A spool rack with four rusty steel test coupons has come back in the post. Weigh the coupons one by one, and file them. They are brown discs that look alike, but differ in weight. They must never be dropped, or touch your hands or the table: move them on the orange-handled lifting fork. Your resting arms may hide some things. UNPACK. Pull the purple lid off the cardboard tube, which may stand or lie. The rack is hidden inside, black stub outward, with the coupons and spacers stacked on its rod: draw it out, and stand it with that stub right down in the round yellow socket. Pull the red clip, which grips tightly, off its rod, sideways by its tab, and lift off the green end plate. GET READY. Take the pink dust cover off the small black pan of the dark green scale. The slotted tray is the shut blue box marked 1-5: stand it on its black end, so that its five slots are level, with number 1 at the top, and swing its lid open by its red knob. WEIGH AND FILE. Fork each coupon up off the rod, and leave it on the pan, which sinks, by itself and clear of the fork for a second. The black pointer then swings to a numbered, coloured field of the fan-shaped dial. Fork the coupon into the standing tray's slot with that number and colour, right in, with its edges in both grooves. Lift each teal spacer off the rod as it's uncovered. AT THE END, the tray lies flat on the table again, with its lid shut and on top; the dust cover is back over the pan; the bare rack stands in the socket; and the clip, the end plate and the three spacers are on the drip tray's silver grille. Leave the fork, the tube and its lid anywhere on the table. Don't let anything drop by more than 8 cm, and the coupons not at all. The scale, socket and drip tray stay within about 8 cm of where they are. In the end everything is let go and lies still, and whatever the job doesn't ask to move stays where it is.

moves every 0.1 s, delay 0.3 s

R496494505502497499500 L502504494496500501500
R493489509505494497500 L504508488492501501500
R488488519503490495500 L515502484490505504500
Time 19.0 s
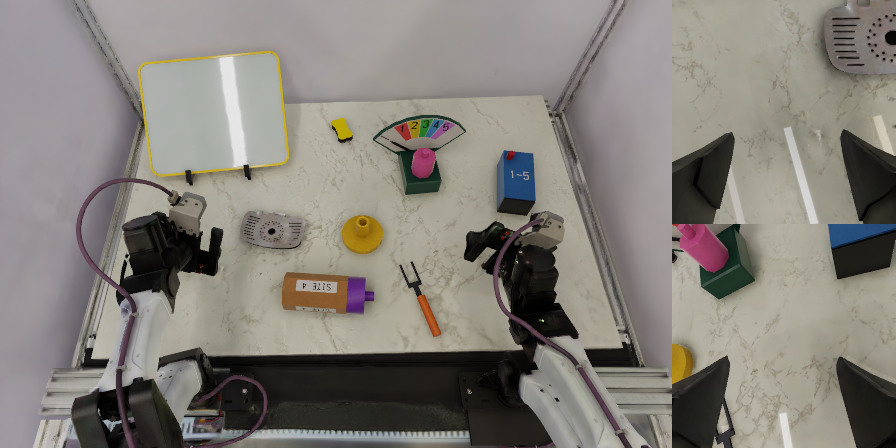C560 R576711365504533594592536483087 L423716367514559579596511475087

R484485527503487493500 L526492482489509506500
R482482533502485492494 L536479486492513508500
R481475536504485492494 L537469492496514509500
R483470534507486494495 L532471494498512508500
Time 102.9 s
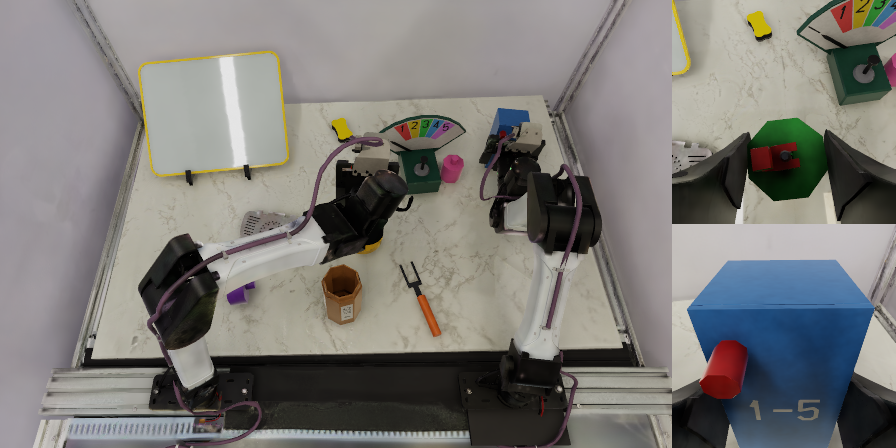C560 R600721440516495599599500484070 L511689387505534594600501495059

R495499504504500499490 L500497501
R495498504504500499490 L501497500
R496499504504500499490 L501497500
R496499504504500499490 L501498500
R497498502503500500490 L500498501
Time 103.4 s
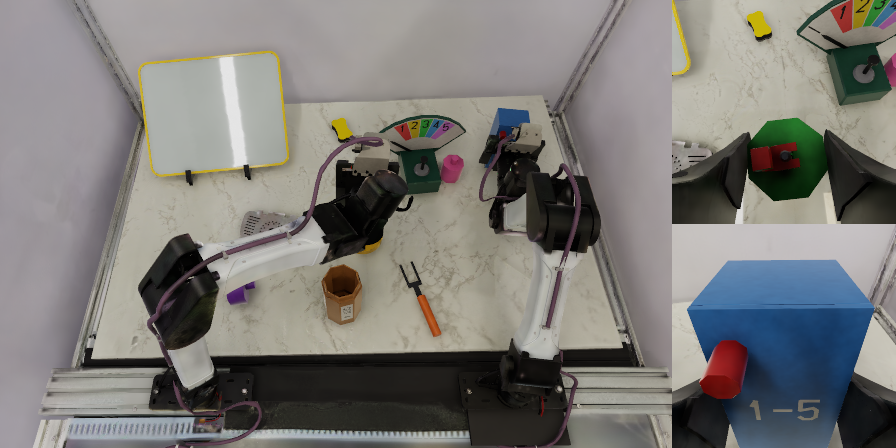C560 R600721440516494598599500484070 L511689387505534594600501495059

R498498501
R499498500
R499498500
hold
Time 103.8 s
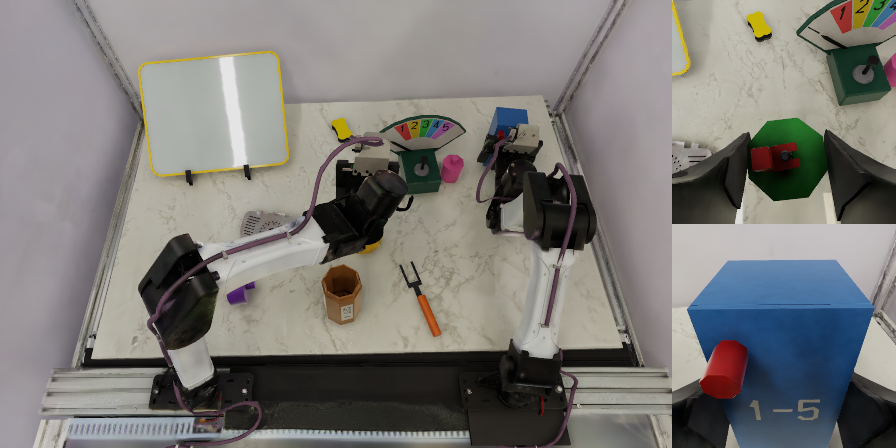C560 R599721441516491598599500483070 L511688387505534594600501495059

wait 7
R500499500500500500518 L500495500500500498490
R500499500500500500518 L499492499501500498490
R500499500500500500517 L499489499501499497490
L498486498502499497490
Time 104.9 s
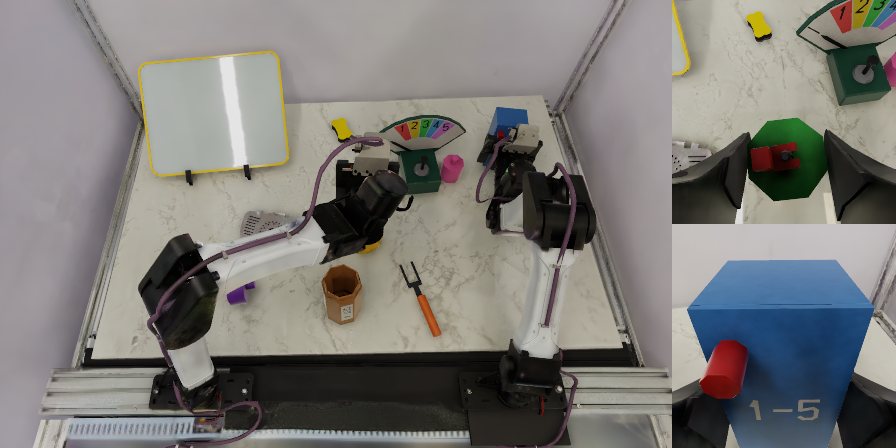C560 R599721441517491598599500483070 L511688387505534594600501495059

R502501500 L497486499502499497490
R502502499 L497486499502499496490
R501509496494500501500 L498487500502499496490
R501516493489500501500 L498488500502499497490
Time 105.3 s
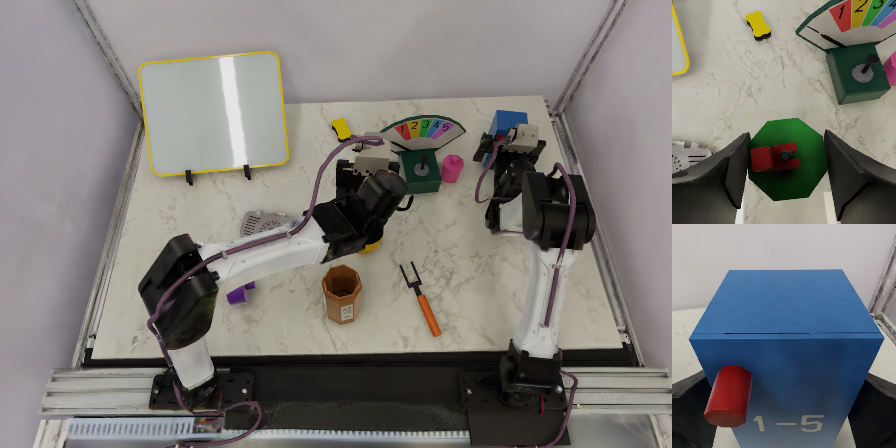C560 R599720441516490598599500484087 L511688387505534594600501494059

R499512482484500502500 L498490500502499497490
R497504470480500503500 L498490500502499497490
R496496460478500504500 L499490500502499497490
R495492457477501504500 L499492500502499497490
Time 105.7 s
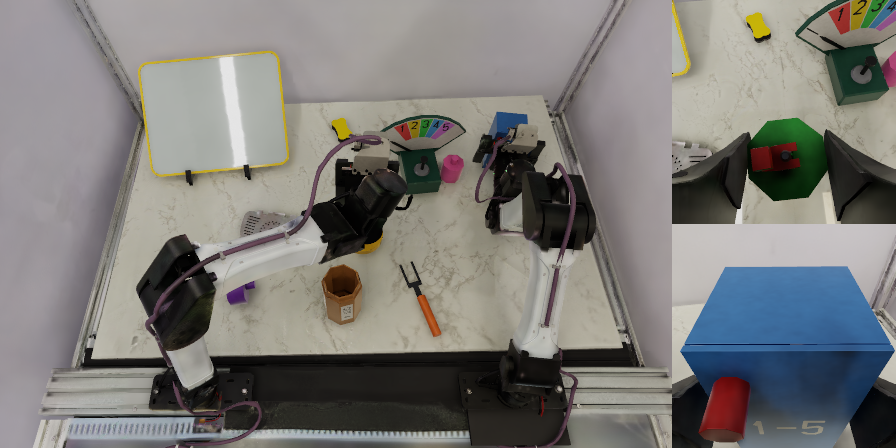C560 R599722441516493598599500484087 L511687387505534594600501494059

R494499454474501505500 L500496500
R493512449470501505500
R491519447467502506489
R490522445466502506489
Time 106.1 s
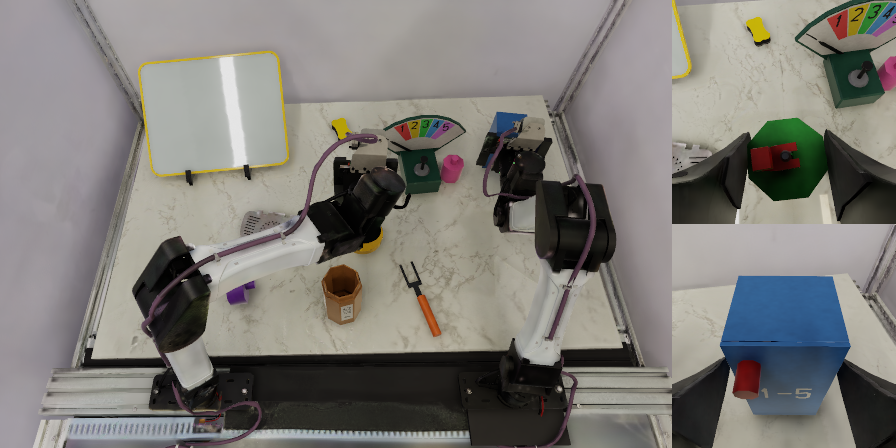C560 R597714432516507599599499484087 L511685387506533594600499494059

R489520446466502506477
R489519446467502506484
R490509456470502505476
R490496468475502504486 L499502500
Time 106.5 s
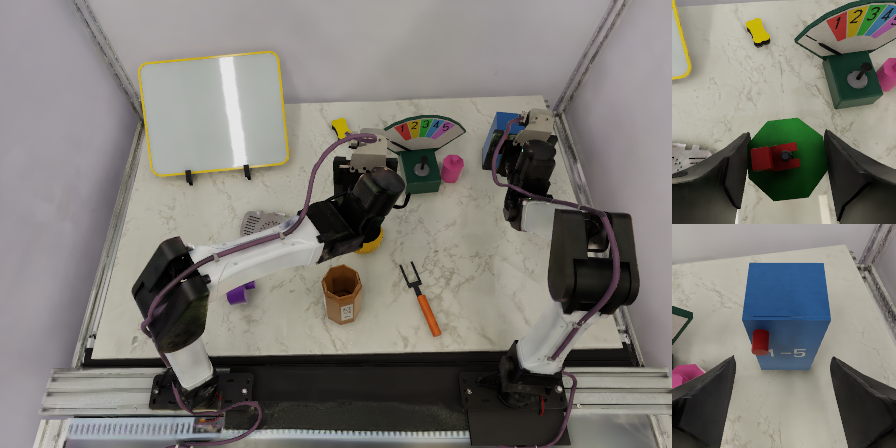C560 R595707419515529594599499484073 L511685387506532594600498494059

R492491487478502504480 L499503500
R495494498480502504489 L499503500
R499504505479502504492 L499503500
R501517508477502503500 L499504500
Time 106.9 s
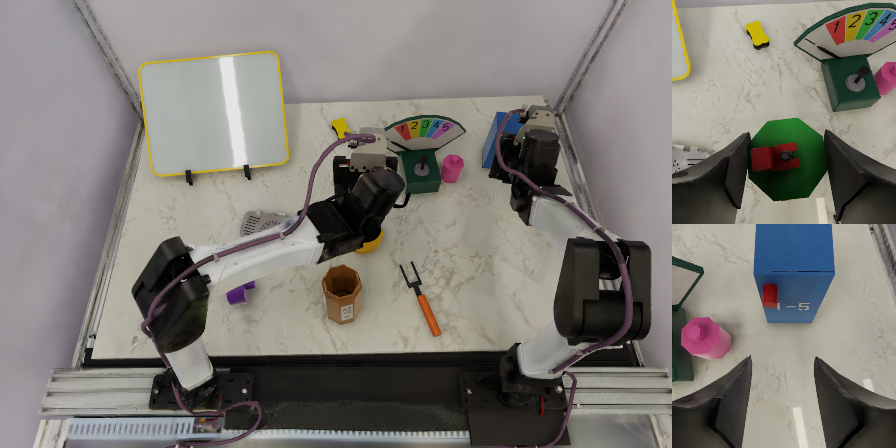C560 R591702412514547587599499485046 L511684387506531595600497495059

R502528508477502503500 L499504500
R502528507480502503500 L499504500
R502524505484502503500 L499504500
R502519501487502502500 L500504499
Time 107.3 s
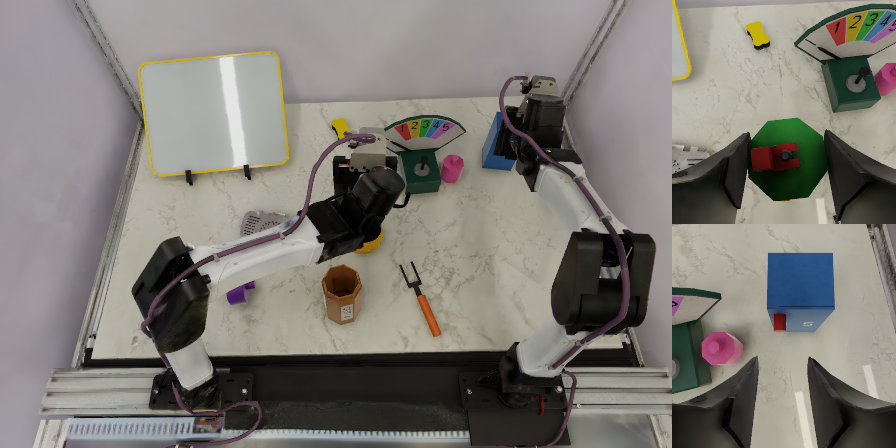C560 R591696418513554583599500484039 L511684387506531595600497495059

R503517501490501502500 L500503499
R503518501492501501500 L500503499
R503518503493501501500 L499503500
R504518504494502501500 L500503500
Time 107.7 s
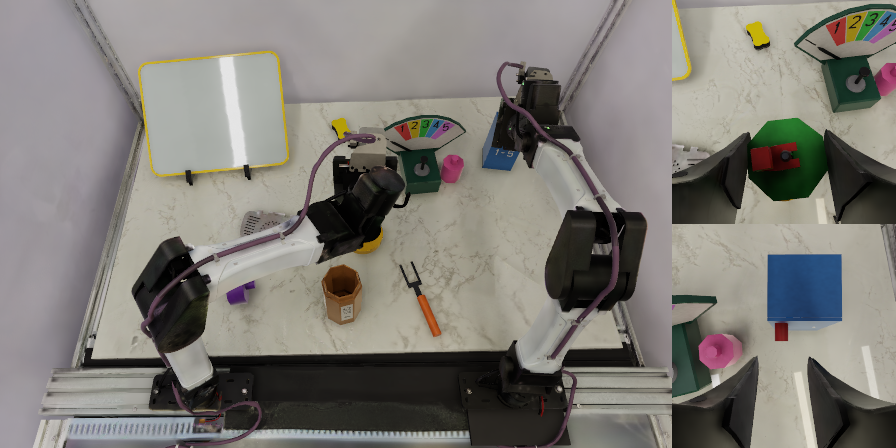C560 R591698422513563577599500484039 L511684387506531595600497495059

R504517505495502501500 L500502500
R504516505496502501500
R504515503496502501500
R504513502496502501500
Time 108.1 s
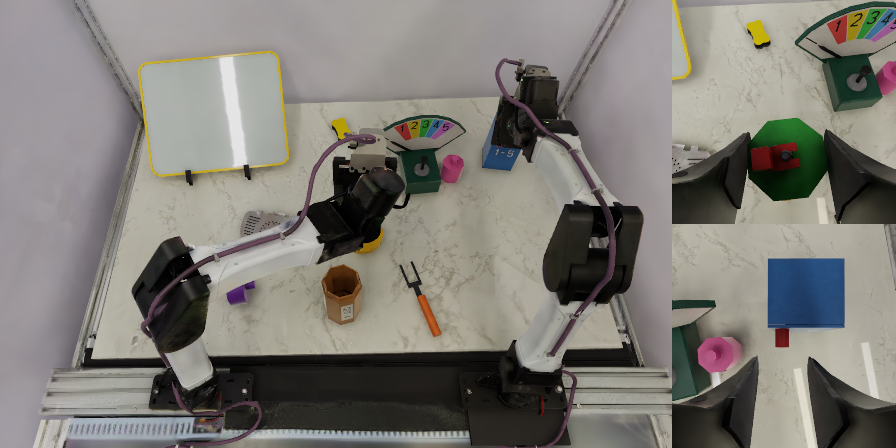C560 R591699424512564576599500484039 L511685387506532595600498495059

R504511501496502501500
R504510500496502501500
R504512499496502501500
R504514498495502501500
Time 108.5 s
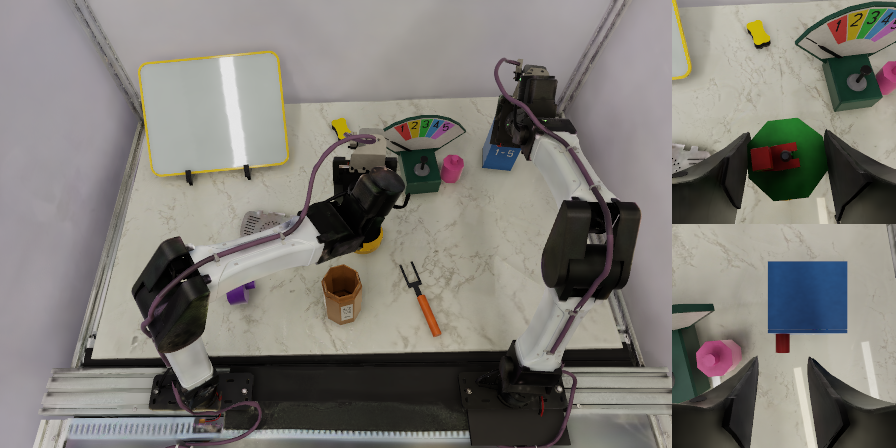C560 R591700425512564575599500484039 L511685387506532595600498495059

R504514497495501501500
R503510497496501501500
R502503498
R501498499
